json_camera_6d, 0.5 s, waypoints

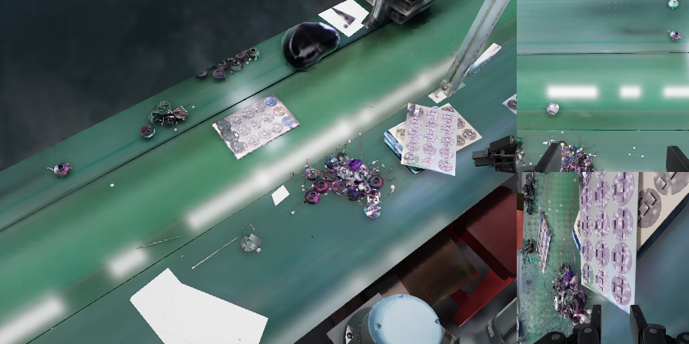R 577 -35 1096, -80 9 59, 53 55 64, 28. L -522 245 529, -28 8 96, 83 -48 29, 88. Camera 1023, 0 -51 -86
{"right": {"position": [0.577, -0.035, 1.096], "rotation": [0.262, -0.830, 0.493, 0.534, 0.550, 0.643], "gripper": 0.028}, "left": {"position": [-0.522, 0.245, 0.529], "rotation": [-0.481, -0.874, -0.067, 0.830, -0.479, 0.287], "gripper": 0.088}}

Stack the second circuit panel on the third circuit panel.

{"right": {"position": [0.564, -0.014, 1.142], "rotation": [0.277, -0.832, 0.481, 0.361, 0.554, 0.750], "gripper": 0.028}, "left": {"position": [-0.522, 0.244, 0.529], "rotation": [-0.481, -0.874, -0.067, 0.830, -0.479, 0.287], "gripper": 0.088}}
